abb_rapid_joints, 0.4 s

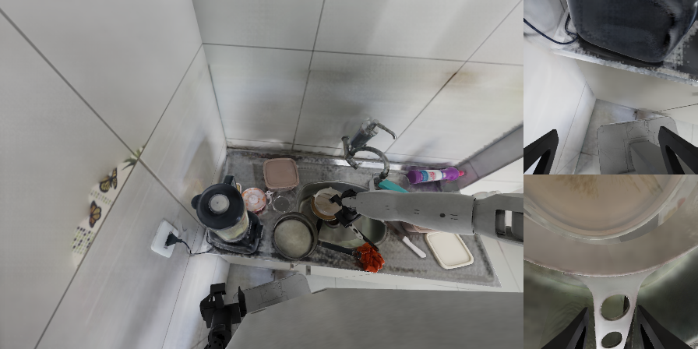R joints -28 -60 80 89 -98 -52 -41, 324 -400 138, -16 -21 -96, 28 -95 16, 44. L joints -57 10 -9 -124 3 26 -6, 189 168 257, 64 -9 -76, -13 -99 1, 89. Torso joints -46. Base. Head -15 61. Camera 175 43 1035, 48 -12 -87, -26 -97 0
T_ROB_R: MoveAbsJ [-27.7,-59.9,80.1,88.8,-98.1,-51.6,-41.2], vmax, fine, tool0;
T_ROB_R: g_MoveTo 43.9;
T_ROB_L: MoveAbsJ [-57.1,9.7,-8.6,-123.8,3.2,25.6,-6.0], vmax, fine, tool0;
T_ROB_L: g_MoveTo 89.5;
Set_torso [-45.7];
Set_base [0.0,0.0,0.0];
Set_head [-15.1,60.5];

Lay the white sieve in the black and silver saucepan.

T_ROB_R: MoveAbsJ [-31.9,-57.7,87.5,85.0,-98.4,-49.7,-38.5], vmax, fine, tool0;
T_ROB_R: g_MoveTo 0.0;
T_ROB_L: g_MoveTo 89.3;
Set_base [-0.1,0.0,0.0];
